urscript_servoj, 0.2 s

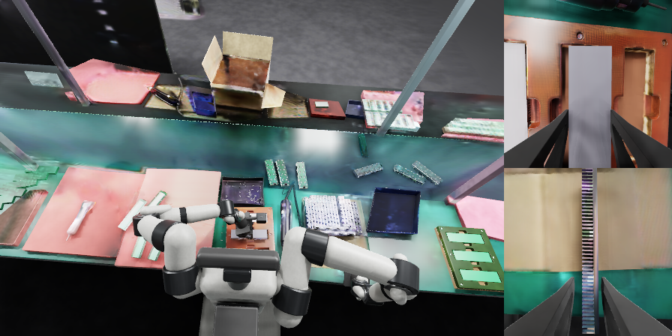R joints -28 100 -98 -98 75 -28 -3, 131 -468 36, 51 -1 -86, -2 -100 0, 28. L joints -38 39 -74 -120 24 56 -28, 269 -28 71, -16 -41 -90, -98 -7 20, 44. Camera -154 -23 1235, 56 0 -83, 4 -100 3
servoj([-0.4856, 1.7376, -1.7138, -1.7039, 1.3137, -0.4961, -0.0451]) # right
rq_move(175) # right
servoj([-0.6658, 0.6782, -1.2885, -2.0878, 0.4106, 0.9798, -0.4856]) # left
rq_move(132) # left

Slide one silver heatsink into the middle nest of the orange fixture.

rq_move(176) # right
servoj([-0.6611, 0.6759, -1.2881, -2.0852, 0.4105, 0.9756, -0.4841]) # left
rq_move(164) # left
